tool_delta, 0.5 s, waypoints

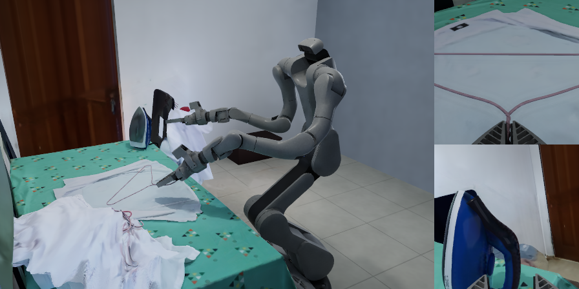R -279 664 2219, -93 21 31, 35 18 92, 43. L -252 753 1556, -79 58 18, 22 0 97, 4. Base. Camera 825, 0 34 94, 100 0 0

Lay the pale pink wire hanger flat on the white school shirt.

R500500500500500500502 L501518564500501500496 B500500500
